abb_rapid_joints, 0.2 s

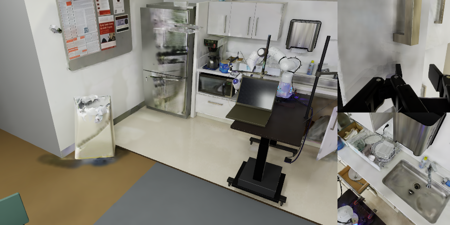R joints 67 63 22 -101 -94 114 66, 178 552 -131, 76 0 -65, -65 1 -76, 44. Camera -3036 -241 1180, 76 45 -46, 51 -86 0
MoveAbsJ [67.4,63.5,21.6,-100.6,-93.8,113.7,66.5], vmax, fine, tool0;
g_MoveTo 43.7;

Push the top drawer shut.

MoveAbsJ [64.3,65.1,18.6,-97.5,-96.7,117.0,63.9], vmax, fine, tool0;
g_MoveTo 43.6;
